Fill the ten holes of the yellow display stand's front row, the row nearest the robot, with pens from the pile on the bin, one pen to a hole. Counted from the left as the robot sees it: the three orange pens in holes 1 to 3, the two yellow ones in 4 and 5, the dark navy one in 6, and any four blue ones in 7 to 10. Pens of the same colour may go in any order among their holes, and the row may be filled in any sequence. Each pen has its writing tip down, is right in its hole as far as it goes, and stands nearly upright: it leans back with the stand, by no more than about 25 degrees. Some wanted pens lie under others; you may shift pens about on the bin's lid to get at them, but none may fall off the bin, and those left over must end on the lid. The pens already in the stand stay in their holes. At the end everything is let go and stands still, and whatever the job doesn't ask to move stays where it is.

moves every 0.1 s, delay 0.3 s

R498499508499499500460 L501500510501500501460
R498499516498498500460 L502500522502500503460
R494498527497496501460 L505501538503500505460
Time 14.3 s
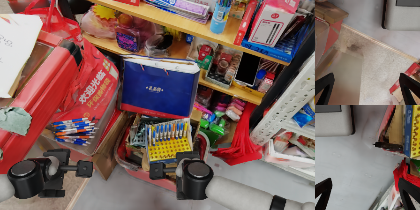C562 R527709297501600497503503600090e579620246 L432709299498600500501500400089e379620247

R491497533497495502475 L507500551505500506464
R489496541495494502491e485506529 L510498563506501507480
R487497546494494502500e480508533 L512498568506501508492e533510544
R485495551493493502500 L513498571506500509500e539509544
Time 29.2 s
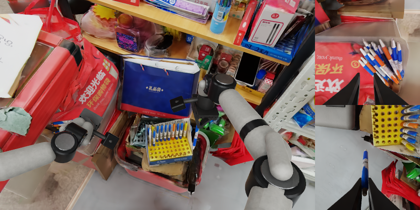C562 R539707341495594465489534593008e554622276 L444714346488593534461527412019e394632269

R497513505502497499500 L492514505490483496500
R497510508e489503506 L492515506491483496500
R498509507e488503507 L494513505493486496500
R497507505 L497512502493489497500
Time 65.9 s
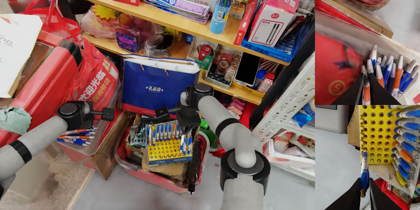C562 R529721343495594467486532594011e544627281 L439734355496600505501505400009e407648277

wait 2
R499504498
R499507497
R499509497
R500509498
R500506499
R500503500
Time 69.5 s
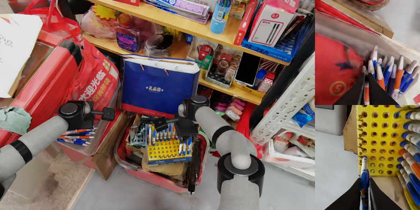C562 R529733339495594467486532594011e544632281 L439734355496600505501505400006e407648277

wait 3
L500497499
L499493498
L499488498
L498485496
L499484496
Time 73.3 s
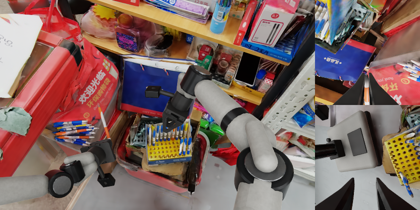C562 R508690333455580460531556577029e548612277 L467718329534564569407535513006e391629264

R489491497499506502500 L522498483519533507500
R490498496499504501500 L521497483519532507500
R492505496 L519496486516527506500
R491508495 L516497488513523505500
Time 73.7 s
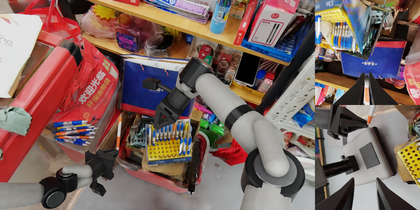C562 R503684331448577463538560570029e549610275 L473718322555553564418520554006e393628264

R492509495 L512498492510517503500
R494508495 L508499494507513502500
R497504498 L505499497504507501500
R499502499 L502499500502504501500e505496504
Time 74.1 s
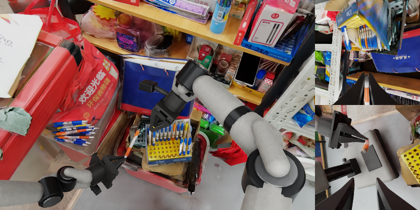C562 R500686330447576463539561569029e549610275 L479718317570547554437503578006e395628267

Le505496504
L501499502
L501499502
hold
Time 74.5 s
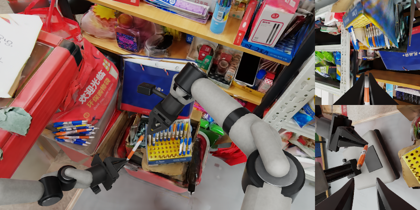C562 R500687329447576463539561569029e550611275 L480718316572546551442500581006e397627267

hold
hold
hold
hold
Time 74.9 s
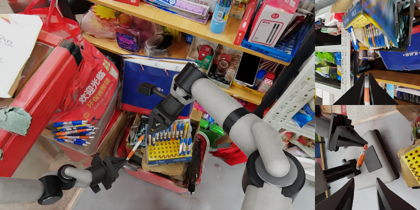C562 R500688329447577463539560569029e550611275 L480718316573546551443500582006e397627268

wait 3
R494501496503500496495
R489502491506500492495
R484508489505499494493
R486515490502499497500
R490518492
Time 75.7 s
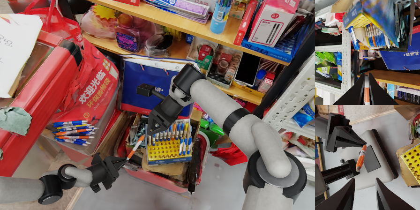C562 R498689327451581467543555571024e550611275 L480717316573546551443499582006e397627268

R491517492
R494509495
R496504497
R498502499
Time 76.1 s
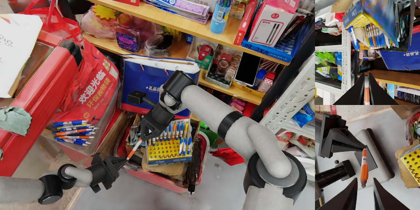C562 R494693325453583469545552573021e550612275 L480717316573546551443499582006e397627268

R499502499
R499501499
R499502499
R499502499
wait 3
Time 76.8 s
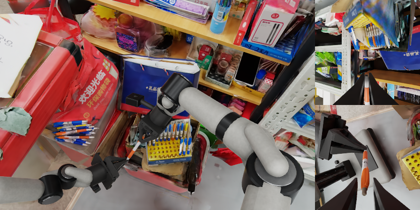C562 R493694324453583468544553573021e550613276 L480717316573546551443499582006e397627268

hold
R500500500501500500495
R500500500501500500495
R500500500500500500491
R500500500500500500492
R501499500500500500494
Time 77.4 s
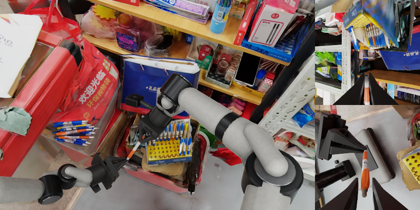C562 R493694324454583469544552573016e550613276 L480717316573546551443499582006e397627268

R501500500500500500495
R500500500500500500495
R500500500500500500495
R500500500500500500505
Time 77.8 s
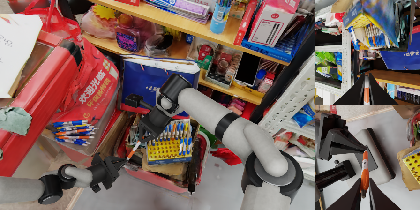C562 R493694324454583469544552573010e550613276 L480717316573546551443499582006e397627268

hold
hold
hold
R500498501 L500500500500500500515
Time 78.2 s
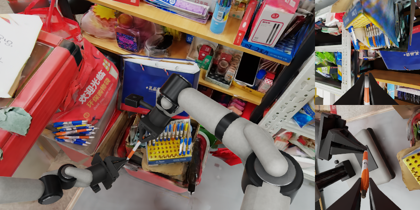C562 R493694324454583469544552573010e550613276 L480717316573546551443499582006e397627268

R501497501 L500500500500500500515
R500497501 L493496495500499500511
R500498501 L486492491
R503500503501498500500 L481492496496491498500
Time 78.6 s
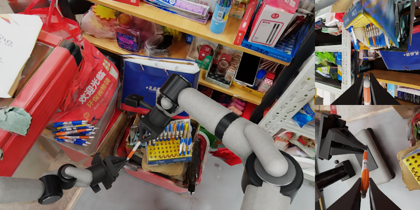C562 R493694324453583468544553573010e550613276 L480717316573546551443499582017e397626267

R506501504502496499500 L482494503493484496500
R508502506502494498500 L482498511489475494500
R508500507502493498500 L480501516487470493500
R508500508503490498500 L481502517486468492500
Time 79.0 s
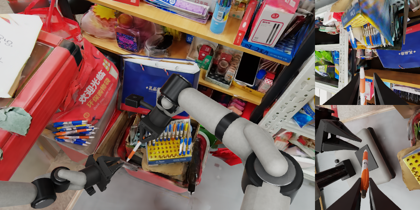C562 R494695324455583468543552574010e550613276 L475715315569546556435504576019e394624265

R509501508504488497500 L482503515485468491500
R512502510504487496500 L481504515485468491500
R513502511504486496500 L480504515485468492500
R514503512505484496500 L481504514485468492500
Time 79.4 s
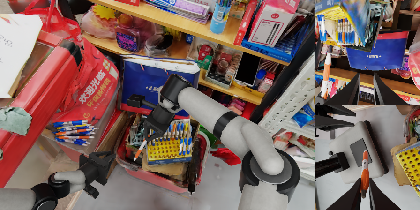C562 R499697327464586465533547582010e548612276 L466715324543553573410525535019e391626262

R515503511505483496500 L482504513485468492500
R516503512504483496500 L482505512485468492500
R517503512504483496500 L482505511485469492500
R514507511504484496500 L484505511485469492500
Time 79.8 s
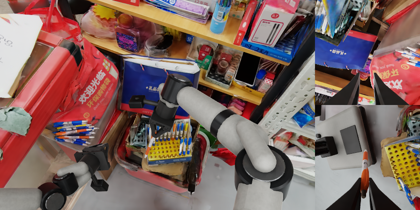C562 R504699331475590464519541589010e546612277 L459715331519562576407537493019e390629261

R512510508504485496500 L486505510484470491500
R506515507503487496500 L488506510484470491500
R502520504502489497500 L487506510485470491500
R496523501501492498500 L487507510485470492500
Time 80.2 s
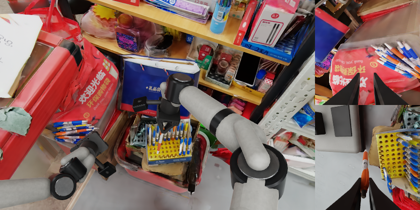C562 R511701336488593466500535594010e544613278 L451715338494575566426541447019e391633264

R494523500502494499500 L484508510484469492500
R495520502502495499500 L487508509486473492500
R496517502502495499500 L491508508487477493500
R496512504502497500500 L492511504489481495500
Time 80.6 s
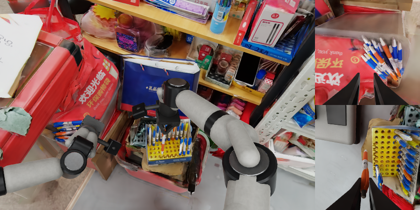C562 R511710336496594467490533594010e542617280 L443715345478588543466534412019e395638269

R495509505 L494511504491484495500
R497507506501499500500 L496513504491486495500
R496506507 L495515505491486496500
R495504507 L497513503493489496500
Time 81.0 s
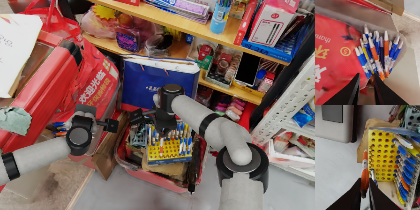C562 R510714337498594467487532594010e540620281 L440717349475593528490526404019e400642273

R495503506 L500511501494491496500
R497502504 L500508498496495498500
R497500502 L501506496497498499500
R497499502 L503504495
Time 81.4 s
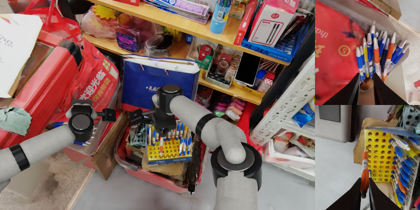C562 R510717338498595468487532594010e539622282 L437720352476596517507519402019e403644275

R498498502 L502504495
R498498502 L502504495
R498498502 L502504496
R498499502 L501503497
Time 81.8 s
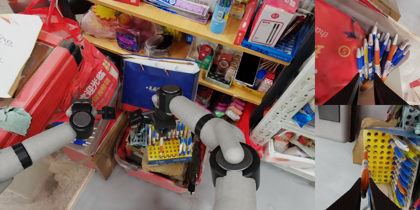C562 R510717339498595468487532594010e538622282 L437721352476596516508518402019e405645276

L500502498
hold
hold
hold
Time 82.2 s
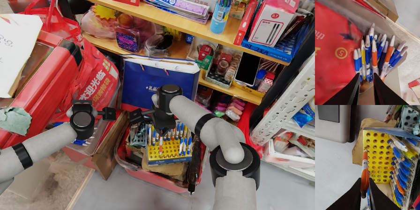C562 R509717339498595468486531594010e538622282 L437722351476596514509517402019e405645276

hold
R500502501 L497508498497498498495
R499505503500501500500 L494515497494496497495
R499506502 L491521497492496497495
R499507501 L496521496492497496500
R499506499 L499516498496498497500
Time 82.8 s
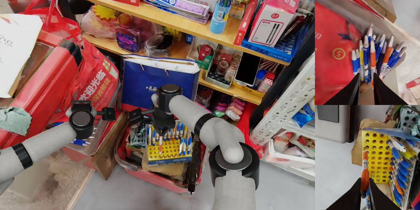C562 R509718340498595468487531594010e538623283 L434725350478597508514511402014e405647276

R500506497 L500512500
R500504497 L502507501
R500503498 L502501503
R500502499 L501498505
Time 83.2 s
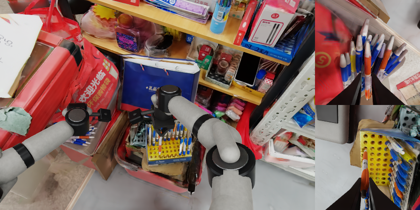C562 R509720340498595468487531594010e537624283 L433732349481598501517504402014e406650276

R501502499 L501498505
R501501499 L501498505
L501498505
L500498503
L500499502
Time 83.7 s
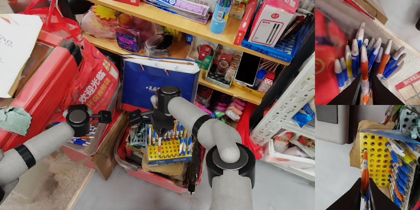C562 R508720340497595468487531594010e537624283 L434732349481598501517504402014e406650276

hold
hold
R500504498499501500500 L499501501
R500507497 L499503501
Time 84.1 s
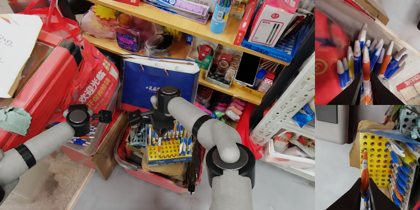C562 R508720339498595468486531594010e537625283 L434732349481598502516505401014e407650276

R501513495 L499505500
R501516494 L499507499
R502515495500501499500 L499507499
R502512497 L499506499
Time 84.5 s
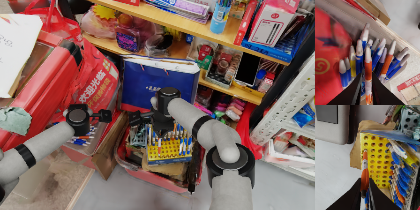C562 R508722339497595468487532594010e537626283 L433732350481598502516505402014e407651276

R501507499 L500504500
R501504500 L500503500
hold
hold
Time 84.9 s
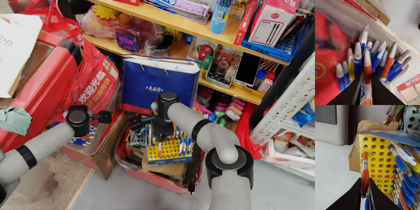C562 R509727337497595468488532594010e537628283 L433734350482598502516505401014e407652276

hold
hold
hold
hold
hold
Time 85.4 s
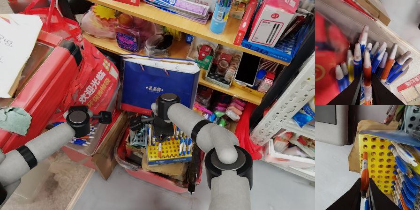C562 R509727337497595468488532594010e537628283 L433734350481598502516505401014e407652276

R500504498 L500500500500500500495
R499508497 L500500500500500500495
R499511496 L500500500500500500494
R499511496 L500500500500500500495
R499507497 L500500500500500500495
R500503498 L500500500500500500495
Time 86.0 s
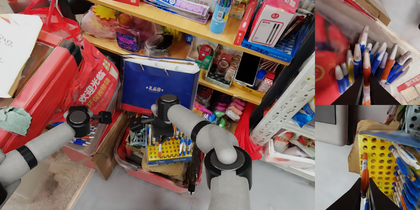C562 R509730336497595468488532594010e537629283 L433734350481598502516505401008e407652276

L500500500500500500505
hold
R500500500500500500520 L500494498
R500500500500500500520 L501488497
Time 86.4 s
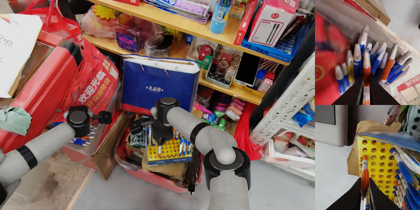C562 R509731336498595468488532594010e537630283 L433734350481598502516505401008e407652276

R499494501500501500514 L501480496
R500488503 L501474496
R500481505 L507474494502506501500
R499476506 L513477491504513502500
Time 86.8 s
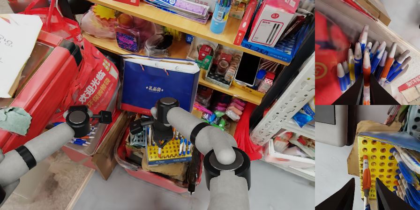C562 R509731336498595468488532594029e537630283 L434731350481598503515506401008e406650276

R500472506499502501500 L520479488508522504500
R500470506499503502500 L522478489512527506500
R497467503497509504500 L522484487513531507500
R495465499495514505500 L519491487514533507500
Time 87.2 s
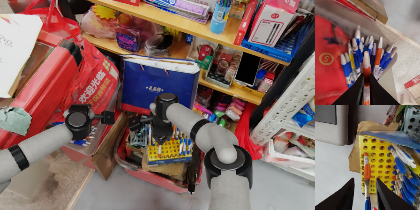C562 R508724337498595467489532594029e537626283 L439723347480597512499512401008e401645274

R494465495493517507500 L516495486514533507500
R493465493493518507500 L516495485513533507500
R494465493493519507500 L518493487513533507500
R493465493493519507500 L519492487514533506500
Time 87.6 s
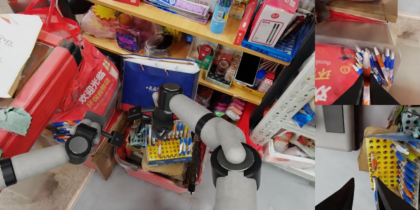C562 R506713336486592463502538593029e540621282 L449720341484590539453528416008e395639269

R493466494493519508500 L519493486514532506500
R493466494494518508500 L518494485514532507500
R494469495495517507500 L519494486514533507500
R495471497495516506500 L520494486514533507500
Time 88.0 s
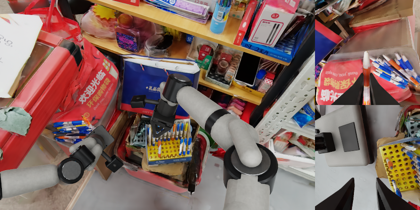C562 R503701333468586460522548585029e544616279 L457718336500580560418534454008e392634265

R495476498496513505500 L519494487514533507500
R495480498497510504500 L517495487514532507500
R495488498498507503500 L518495487514532507500
R495494498499505502500 L519496487514533507500
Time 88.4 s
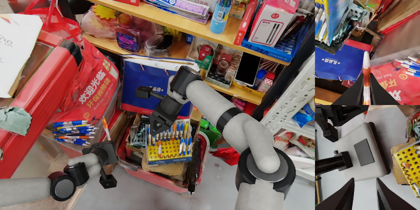C562 R501690330451579462536558573029e548612277 L468717328529567569405529512008e391629263

R495499497500503502500 L521496486514533507500
R494500497 L520495486514533507500
R493504497 L518496487511528506500
R491507496 L515497490510523505500
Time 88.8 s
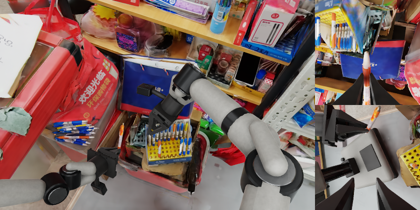C562 R499689329448577463539559570029e549612276 L475716323551558563417516553008e393626264

R492506496 L511498493507516503500
R494504497 L507498495505511502500
R496501499 L503497498503506501500e506493504
R497499500 L501498500e505494503
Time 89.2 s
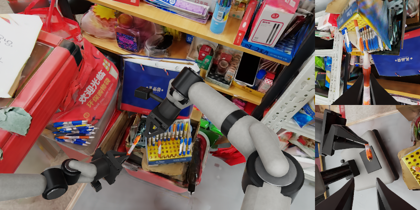C562 R497692327448577464539560570029e550613276 L482715318567555550439502579008e396624267

R498498500 L501497502
R498498501 L501497502
R498498501 L500496502
R498498501 L500496502
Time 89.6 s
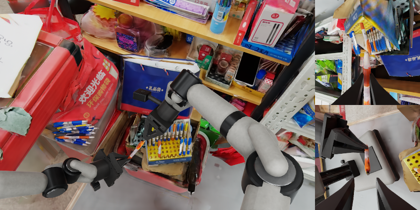C562 R497692327448577464539560570029e550613276 L482716317569555547444499583008e397623268

R498498501 L500497502
R499498501
hold
hold
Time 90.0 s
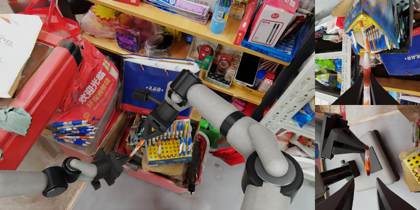C562 R496692327447577464539560570029e550613276 L482715318569555548443499582008e397623268

R500506498499500500495
R500513496500501501495
R495518493500501501493
R490518491
R490514493
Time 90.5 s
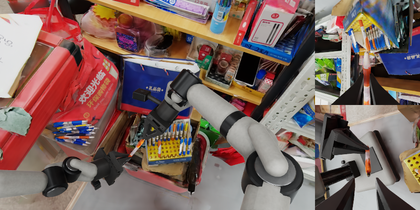C562 R496695326446577464540560569023e551615276 L482715318569555548443499582008e398623268

R492511494
R495506496
R496503497
R498501499
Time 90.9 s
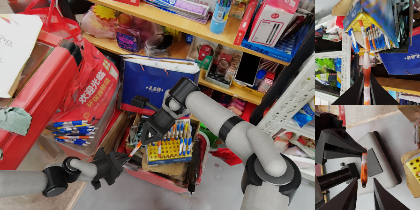C562 R494699324446576465540560569021e551617276 L482715318569555548443499582008e398623268

R498501499
R499501499
R499501499
hold
